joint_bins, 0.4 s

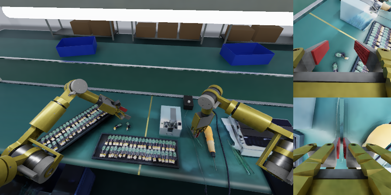R joints -50 81 -145 74 37 -92 -150, 522 -293 36, 1 0 -100, 30 -95 0, 7. L joints -129 -93 115 -65 -44 74 41, 625 125 119, 19 -63 -75, -92 -39 9, 63. Torso joints 348. Base. Camera 60 1 781, 73 0 -68, -1 -100 -1

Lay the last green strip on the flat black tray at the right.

133 126 130 136 133 118 130 26 128 128 128 128 128 128 128 199 128 128 128 128
